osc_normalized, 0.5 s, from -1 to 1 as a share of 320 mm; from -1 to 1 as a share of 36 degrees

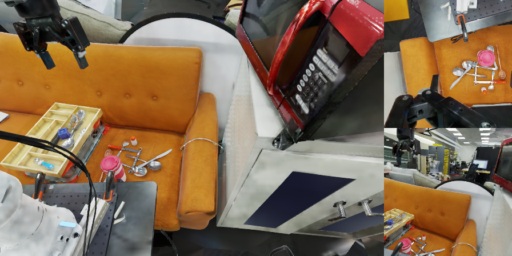R 286 -135 798, -24 -8 -97, 20 97 -13, 87. Camera -125 -418 1092, 61 -2 -80, -3 -100 0

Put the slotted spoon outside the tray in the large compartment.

[0.131, 0.159, -0.340, 0.096, -0.128, 0.017, -1.00]
